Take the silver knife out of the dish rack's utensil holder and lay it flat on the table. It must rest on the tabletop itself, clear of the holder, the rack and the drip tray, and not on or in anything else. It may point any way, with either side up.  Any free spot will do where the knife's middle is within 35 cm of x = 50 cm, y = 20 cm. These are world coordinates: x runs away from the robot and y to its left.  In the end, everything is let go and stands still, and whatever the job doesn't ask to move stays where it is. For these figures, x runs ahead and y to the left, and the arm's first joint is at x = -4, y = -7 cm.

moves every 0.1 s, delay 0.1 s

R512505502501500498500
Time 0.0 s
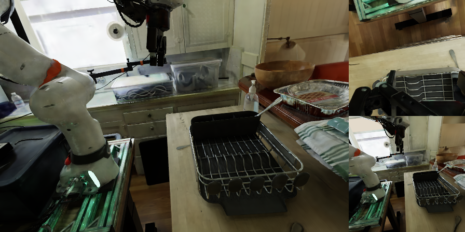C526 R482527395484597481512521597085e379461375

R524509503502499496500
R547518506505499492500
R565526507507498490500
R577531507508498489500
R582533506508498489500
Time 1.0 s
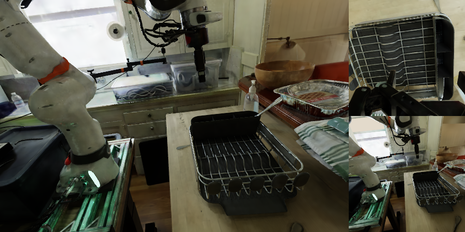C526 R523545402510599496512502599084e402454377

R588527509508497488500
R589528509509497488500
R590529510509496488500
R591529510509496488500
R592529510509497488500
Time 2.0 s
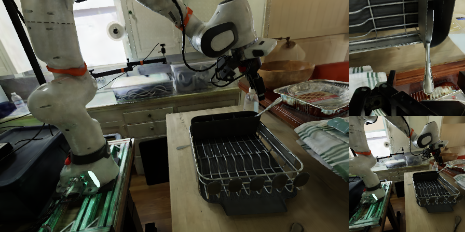C526 R575565409536592515504483598084e446460378

R517497502502499498500
R511495501
R509495501
R507496500
R507497500
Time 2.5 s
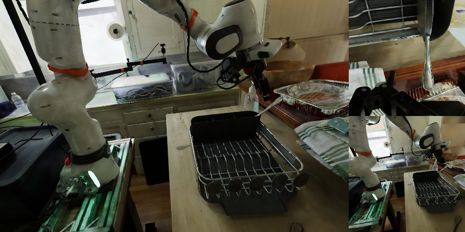C526 R580566410538591516504481598084e450461378

R506498500
R504500500
R502500501
hold
hold
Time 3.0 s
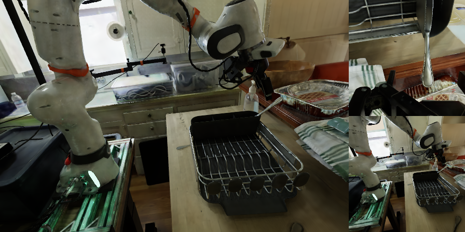C526 R581566410539591517503480598084e451462378

hold
hold
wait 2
R504507503500499500461
R508514507500499500461
R517529514500498500464
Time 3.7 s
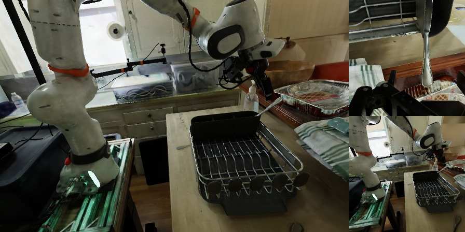C526 R581566410539591517503480598078e452463378

R525540520500497499473
R529546520500497499482
R529548518499497499491
R525538513
R520527508
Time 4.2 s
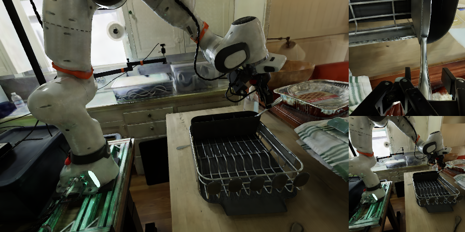C526 R586578415538590520501478598046e461468379

R514514504
R509505502
R506500501497499499500
R504499500497499499500
R502500500
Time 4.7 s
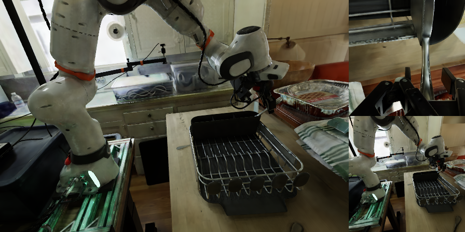C526 R591585418538590521500478597046e467473380

hold
R500502499498500500460
R501501500499501500460
R501500500500502500460
R501500500500502500465
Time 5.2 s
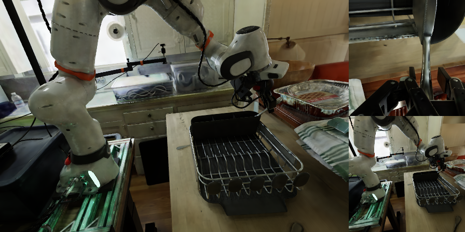C526 R591585418538590519498480598034e467473380

R500500500500501500475
R500500500500501500483
R500500500500500500483
R500500500500500500483
hold
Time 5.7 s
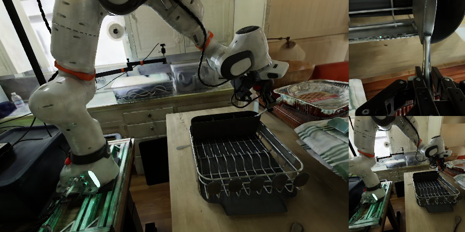C526 R592585418538591518499480598017e467473381

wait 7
R502489500
R504479500
R508459500
R509442499
R508425500499497503490
R506414501497495505490
R490419508495491508490
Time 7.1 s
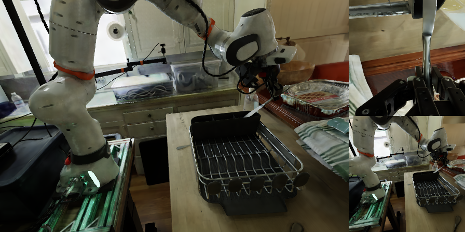C526 R597570418539590519498480598017e465471381

R476428515493487511490
R453457527491483513490
R436480535490480514490
R424499540489479515490
R418507540489478515490
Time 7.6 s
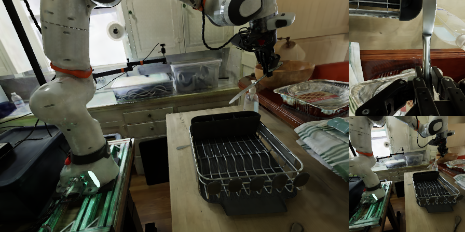C526 R586550426524596514486489598017e458466382

R416514538489478515490
R415516536489478515490
R418522536489479514490
R422527537490479514490
R428534539490480513490
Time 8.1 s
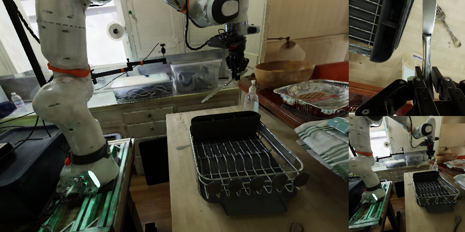C526 R560557443503600504464497593017e453464387

R434540540491481513490
R441546542491481513490
R446551543492482513490
R452556541491483513490
R456559540491483514490
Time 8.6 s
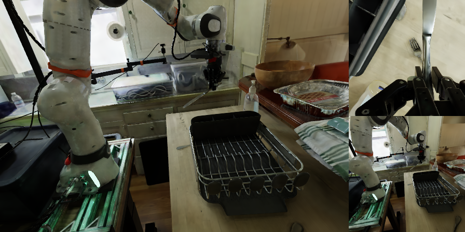C526 R537573460489599491444501583017e455468394

R465564534493487512490
R472569529495490510490
R480575520496493508490
R486578515497494506490
R492576512499495504490
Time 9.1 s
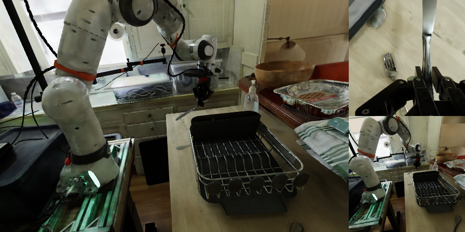C526 R524599470480596479432501573017e465479404

R495573510499497503490
R499555508
R501538507
R502522507
R502512507
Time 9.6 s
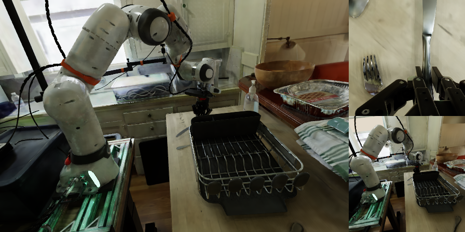C526 R521624471477594477430500571017e473492410

R502508506
R501507505
R500506504
R499506504
R499504504
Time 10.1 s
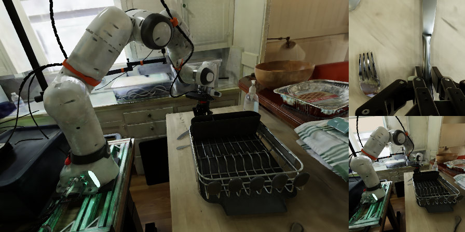C526 R522628471477594477430500571017e475495411

R499504504
R499503504
R499503504
R499503504
R499503504
R499503504
R499503504
R499503503
R499503503
R499503502
R499502502501500500534
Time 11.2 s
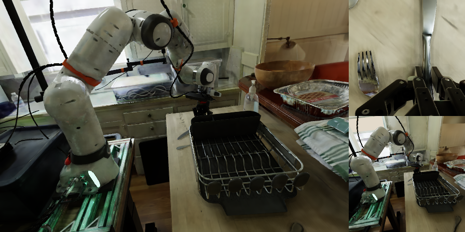C526 R522628472477595477429501571016e475495412

R499502502501500500534
R499500502501500500534
R498499501501500500525
R497489500500500501540
R497479499500500501540
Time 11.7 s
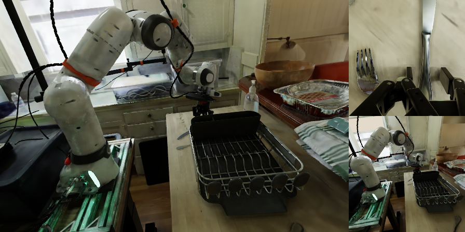C526 R522629473478595478429500571046e475495412

R494457497500500501534
R491437494500500501526
R486428490499500502517
R481428486499500503509
R478443484499500504500
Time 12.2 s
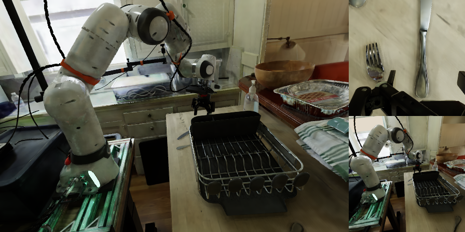C526 R524617475481596478429502571084e472491410

R478458483500500504500
R479474484500500505500
R481484485500500505500
R482488487500500505500
R483489488500500505500
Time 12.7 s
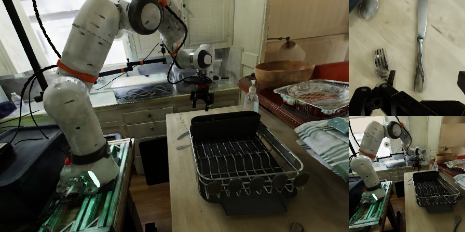C526 R523607473481596478430503571084e468483407

R484488490500500505500
R485487491500500504500
R487487491500499503500
R491490493
R495494495
